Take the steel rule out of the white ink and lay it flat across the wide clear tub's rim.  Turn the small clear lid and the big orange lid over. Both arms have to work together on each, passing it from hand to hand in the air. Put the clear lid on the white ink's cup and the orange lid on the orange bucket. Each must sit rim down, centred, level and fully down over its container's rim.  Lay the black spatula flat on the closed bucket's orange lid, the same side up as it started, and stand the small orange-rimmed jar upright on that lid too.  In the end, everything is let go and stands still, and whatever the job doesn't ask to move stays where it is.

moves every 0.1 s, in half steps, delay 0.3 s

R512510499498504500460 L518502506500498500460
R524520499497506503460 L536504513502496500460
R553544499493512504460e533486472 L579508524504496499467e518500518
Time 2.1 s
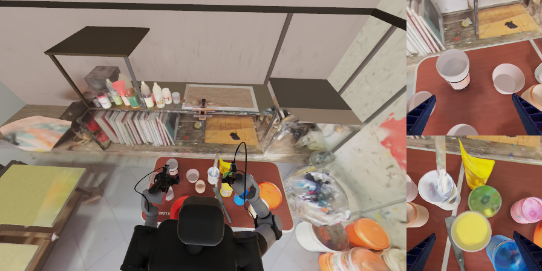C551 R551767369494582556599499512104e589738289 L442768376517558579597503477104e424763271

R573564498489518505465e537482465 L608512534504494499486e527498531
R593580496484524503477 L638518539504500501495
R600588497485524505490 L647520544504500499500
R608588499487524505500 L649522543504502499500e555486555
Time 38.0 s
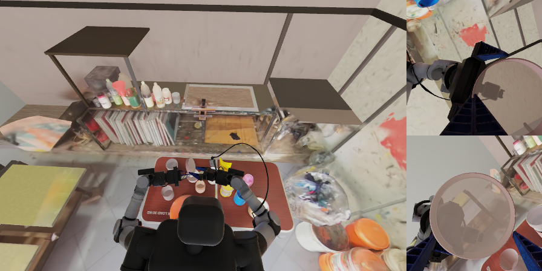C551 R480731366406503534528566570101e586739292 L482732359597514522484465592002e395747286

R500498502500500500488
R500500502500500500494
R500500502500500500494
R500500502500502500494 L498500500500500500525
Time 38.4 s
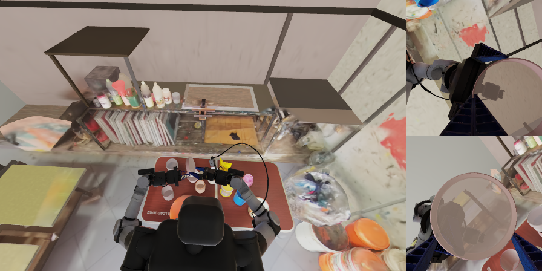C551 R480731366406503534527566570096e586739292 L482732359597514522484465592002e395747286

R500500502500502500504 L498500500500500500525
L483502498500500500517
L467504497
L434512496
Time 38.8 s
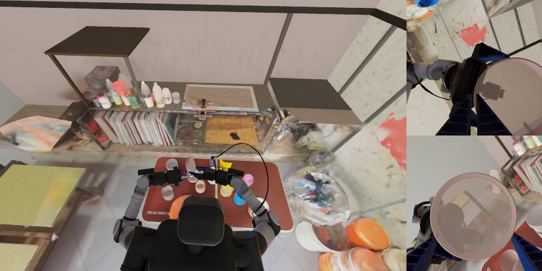C551 R480731367406503535528566570096e586739292 L482732358597514522484465592025e395747285

L410514493
R509512502499502494500 L392516495
R518524508498506490500 L386516492
R535550519495514477500 L396516494
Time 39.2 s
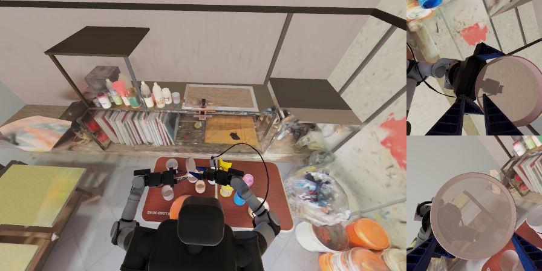C551 R480731366406504535529566569096e587738292 L468734356597514521485465592026e391745282

R549572526493518467500 L411514495
R560586532493522459500 L440508497e493494497
R567596534490526453500 L459506499e500500500
R569596534489528451500 L482502500
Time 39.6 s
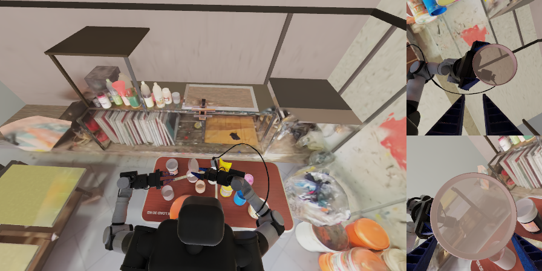C551 R489744371414523545548562561096e592732292 L449736355597514521485465592026e387742278

R571596534490528453500e493496514 L494500501
R573594535492528453500e479514517
R574594539490528453500
R570592538490530453500
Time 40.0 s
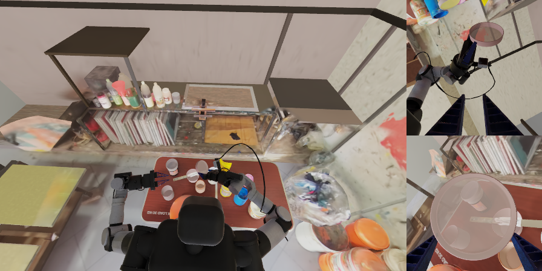C551 R505765379439554558579543543096e594726295 L445737355596514522484465592026e386742278

R567594534490532453500
R546584523489526459500
R532572517490524465500
R517548511495516477500
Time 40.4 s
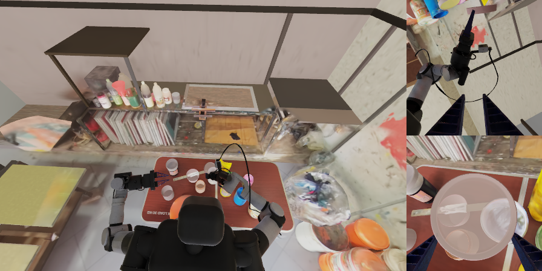C551 R519783385471572563595519523096e587729300 L445737355596514522484465592026e386742278

R505532503497510484500
R503514503498506492500
R497504503
hold
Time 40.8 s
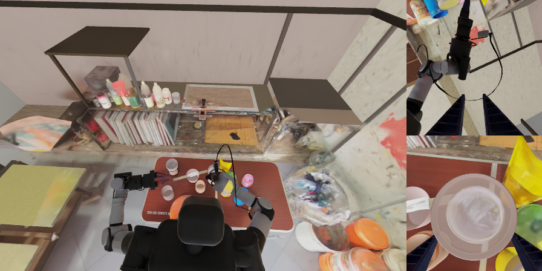C551 R524794387493579561600501510096e578732305 L445737355596514522484465592026e386742278

hold
hold
hold
hold
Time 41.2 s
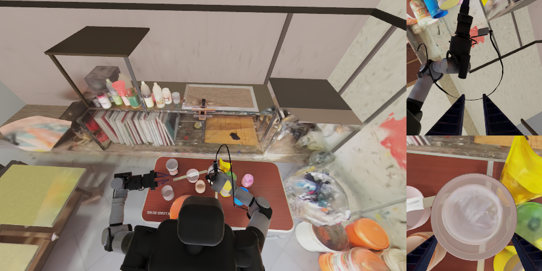C551 R523795387494579561600500509096e576733306 L445737355596514522484465592026e386742278

hold
R498502500
R498506500
R498508500
R498510500
R498510498
R500510498
R502510498
R502512498
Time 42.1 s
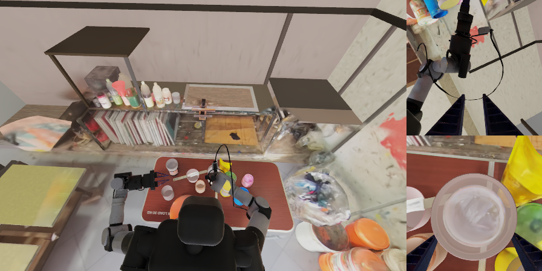C551 R523796388494579561600500509096e576733306 L445737355596514522484465592026e386742278

R500512498
R500510498
R500508502
R501508504
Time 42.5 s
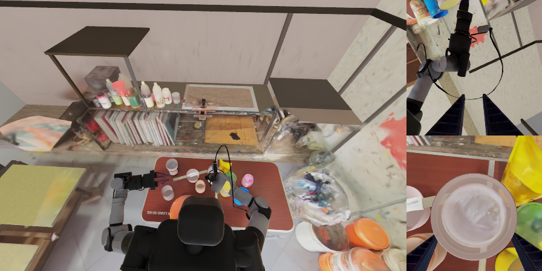C551 R523797388494579561600500509096e575734306 L445737355596514522484465592026e386742278

R499508504
R499506504
R499506504496500501500
R501508504492500502500
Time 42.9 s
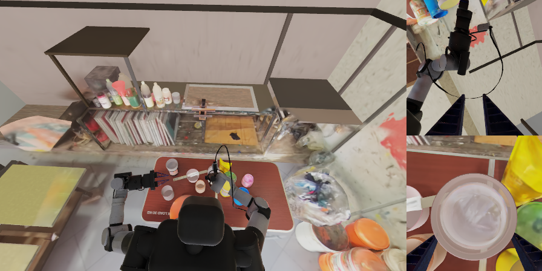C551 R523799388494579561600500509096e575734306 L445737355596514522484465592026e386742278

R499506506492500500500
R501504504
R500506502491500498500
R502510500485500499500
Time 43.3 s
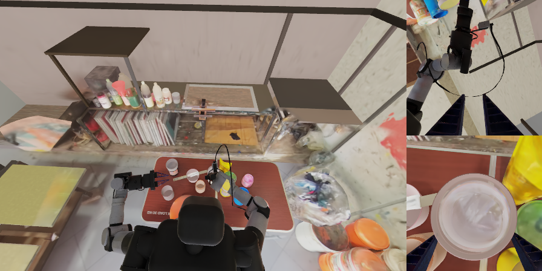C551 R523800389494582557600501509096e573733308 L445737355596514522484465592026e386742278

R501504504490502500500
R500504502489502498500
R500506500487500497500
R501502504492500500500
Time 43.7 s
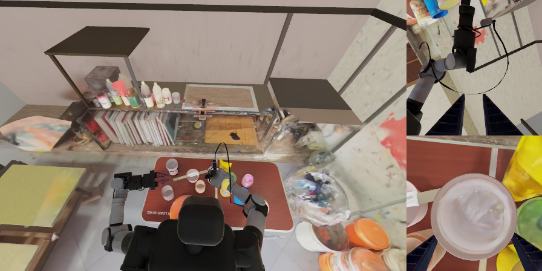C551 R523802389494586551600501509096e570732310 L445737355596514522484465592026e386742278

hold
hold
hold
hold
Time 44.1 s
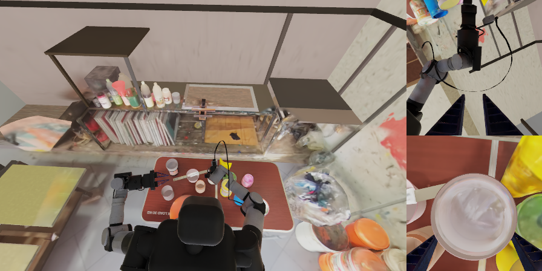C551 R523803389495589546600501509096e568731312 L445737355596514522484465592026e386742278

R500498500500500500514
R500498500500500500507
R500498500500500500506
hold
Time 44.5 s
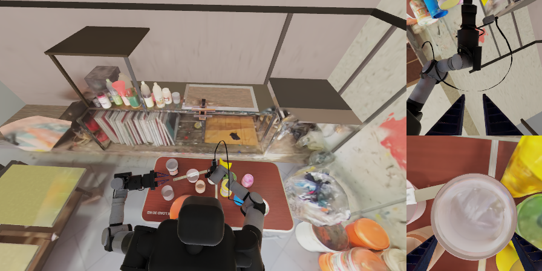C551 R523802389495589546600501509097e568731312 L445737355596514522484465592026e386742278

R502484491
R502470483
R499460478
R498456472500498498500
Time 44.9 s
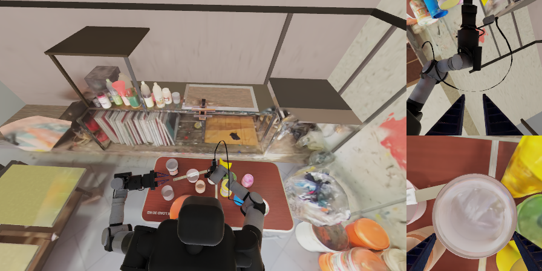C551 R523801389495589546600501509103e569730312 L445737355596514522484465592026e386742278

R479476460499496496500
R459496452499492496500
R427528438495482497500
R412548433493476497500
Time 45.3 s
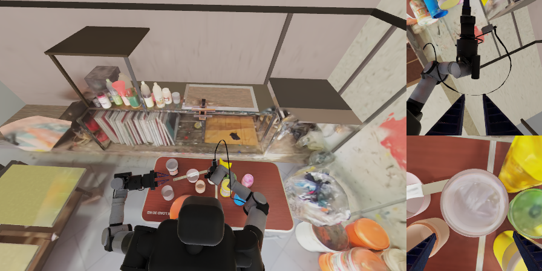C551 R520794382496589546599499510103e570730312 L445737355596514522484465592026e386742278

R412554446494468499500
R424550463494464501500
R453538480494474501500
R469524488496482501500
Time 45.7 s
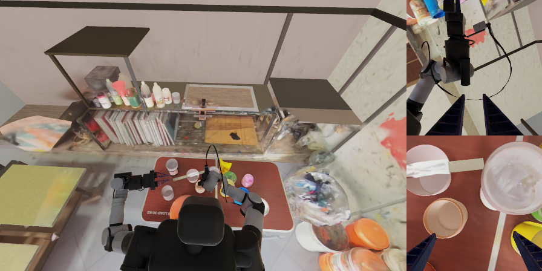C551 R505801372490590542596499527103e566732312 L445737355596514522484465592026e386742278

R487510499500492500500
R496504499
hold
hold
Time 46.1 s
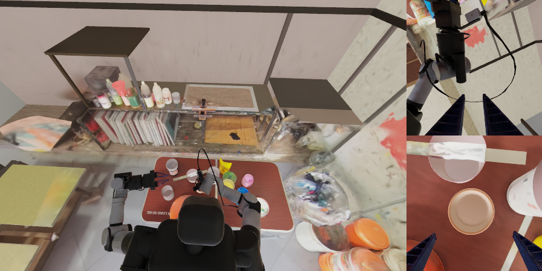C551 R497806369483591537592500540103e562734312 L445737355596514522484465592026e386742278

hold
R497518505
R492536510
R491556516
R491566523
R494558518
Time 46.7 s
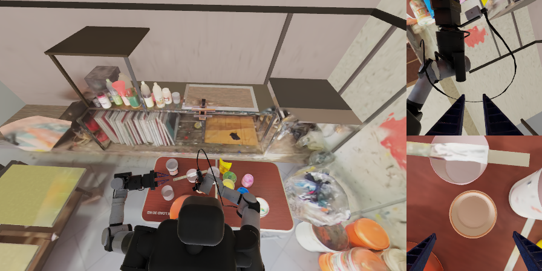C551 R496809370483591538591500540103e560735312 L445737355596514522484465592026e386742278

R497544513
R499534513
R500528510
R499516506500500498473
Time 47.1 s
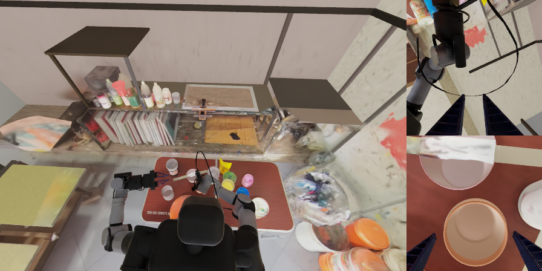C551 R494820374483591538591501540103e554737311 L445737355596514522484465592026e386742278

R500506502500500498473
R498500500500500500484
R500500500500500500491
R500498500500498500491
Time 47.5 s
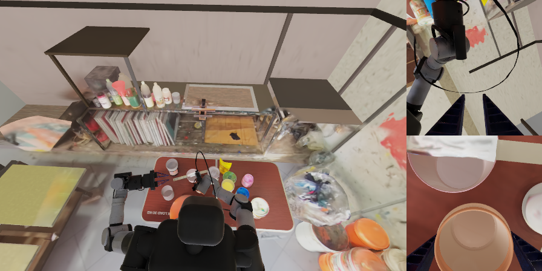C551 R494824375484591537592500540085e551738311 L445737355596514522484465592026e386742278

R500498500500498500491
hold
hold
hold
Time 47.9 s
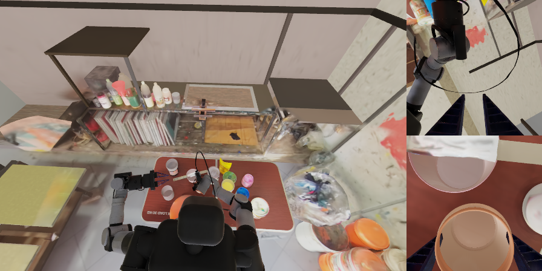C551 R494824375484591537591500541086e551738311 L445737355596514522484465592026e386742278

R500480500
R500462500
R494420493497486497490
R490390482495476495490
R476366475499468496490
R471366459499466496490
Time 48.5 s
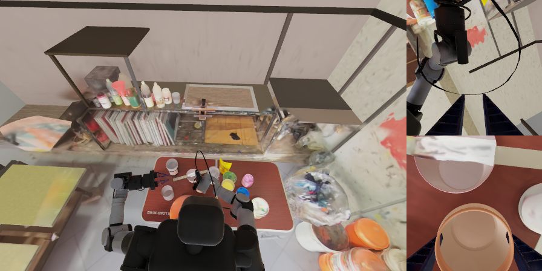C551 R495816373484592535590499544086e554735313 L445737355596514522484465592026e386742278

R458368450500462498490
R452372447498458500490
R438394432501458504490
R432414423503458505490
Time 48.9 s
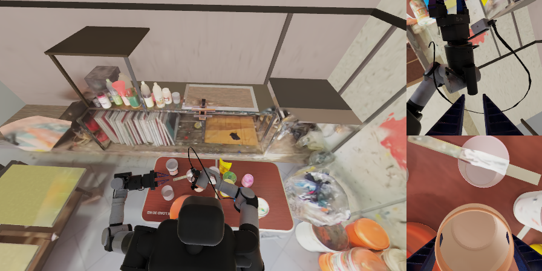C551 R489789365479594528576498564086e557725319 L445737355596514522484465592026e386742278

R428448397501460506490
R428470387503466505490
R443494390501474504490
R457500407503482503490
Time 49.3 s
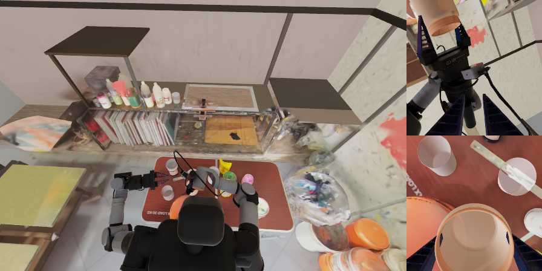C551 R475771349468593521554500584086e555719322 L445737355596514522484465592026e386742278

R476504438502490502490
R484506456500492502490e495486505
R496504480e504482507
R501500496
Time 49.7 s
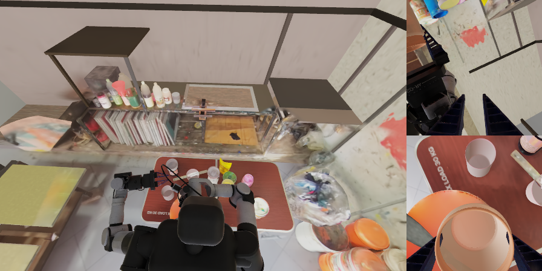C551 R466771330463591517542500591086e550720322 L445737355596514522484465592026e386742278

hold
hold
hold
R500516500
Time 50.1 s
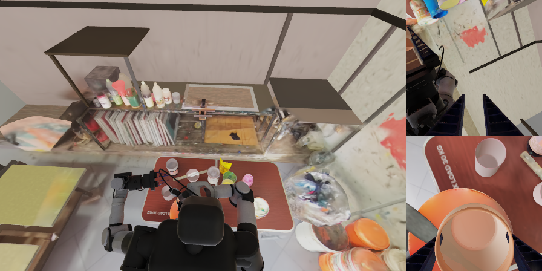C551 R465771328463591517541500591086e550719322 L445737355596514522484465592026e386742278

R500532500
R502536500
R502530500
R502524500
R502520498
R500512500
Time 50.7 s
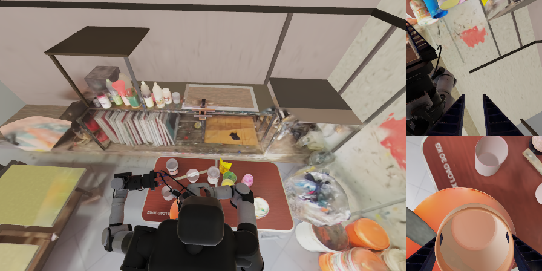C551 R465777328462591517541500591086e551721322 L445737355596514522484465592026e386742278

R500506500
hold
hold
hold
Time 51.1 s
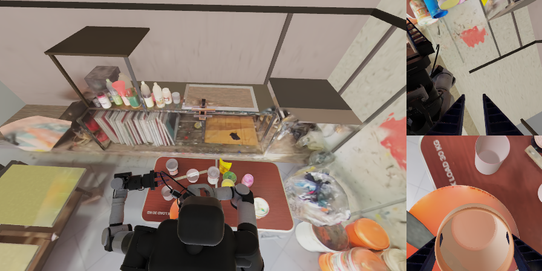C551 R465779328463591517541500591086e551722321 L445737355596514522484465592026e386742278

R500500500500500500519
R500500500500500500519
R500500500500500500513
hold
R505484497
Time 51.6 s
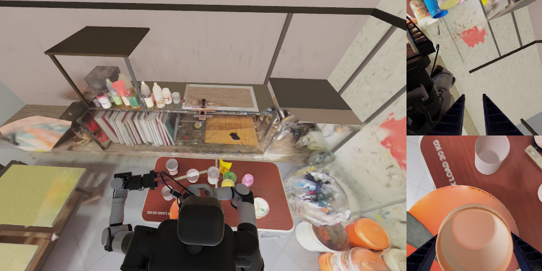C551 R465779328463591517541500591102e551722321 L445737355596514522484465592026e386742278

R513468493
R521446493
R525434492
R538438498
